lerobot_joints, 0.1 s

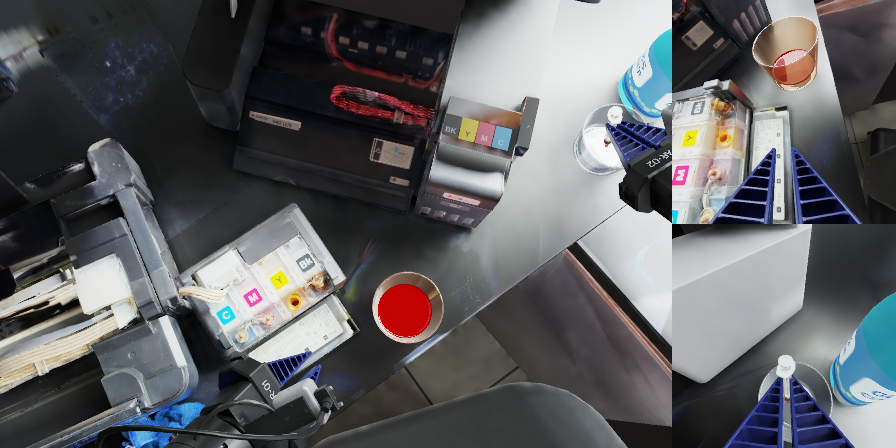R joints 64 -124 -6 -124 -112 -43 -108, 356 -379 87, 81 22 -55, 26 -97 0, 8. L joints 5 54 -47 -143 14 41 102, 203 27 37, 39 -68 -62, -92 -28 -27, 17. Camera 171 6 929, 20 -6 -98, -28 -96 0
{"right_j1.pos": 64.1, "right_j2.pos": -123.6, "right_j3.pos": -5.9, "right_j4.pos": -123.5, "right_j5.pos": -111.9, "right_j6.pos": -42.5, "right_j7.pos": -107.7, "right_grip.pos": 8, "left_j1.pos": 4.7, "left_j2.pos": 54.0, "left_j3.pos": -47.4, "left_j4.pos": -143.3, "left_j5.pos": 13.6, "left_j6.pos": 40.9, "left_j7.pos": 102.5, "left_grip.pos": 17}

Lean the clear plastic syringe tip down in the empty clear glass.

{"right_j1.pos": 65.5, "right_j2.pos": -125.4, "right_j3.pos": -7.2, "right_j4.pos": -122.8, "right_j5.pos": -113.4, "right_j6.pos": -42.4, "right_j7.pos": -107.4, "right_grip.pos": 0, "left_j1.pos": 4.7, "left_j2.pos": 52.6, "left_j3.pos": -48.0, "left_j4.pos": -142.6, "left_j5.pos": 12.5, "left_j6.pos": 41.9, "left_j7.pos": 102.5, "left_grip.pos": 17}
